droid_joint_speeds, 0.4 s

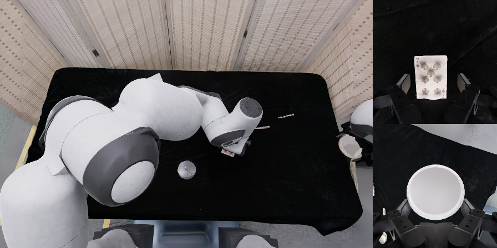R joints -15 -7 -25 -142 -5 135 -9, 358 -542 205, 0 0 -100, -95 -32 0, 81. L joints -17 38 -29 -114 29 144 90, 412 -179 25, -2 0 -100, 34 94 -1, 75. Camera 133 -9 861, 41 2 -91, 4 -100 -1

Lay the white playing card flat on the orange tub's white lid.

[0.00, 0.00, 0.00, 0.00, 0.00, 0.00, 0.00, 0.51, -0.01, 0.01, 0.01, 0.01, 0.00, -0.02, 0.00, 0.11]
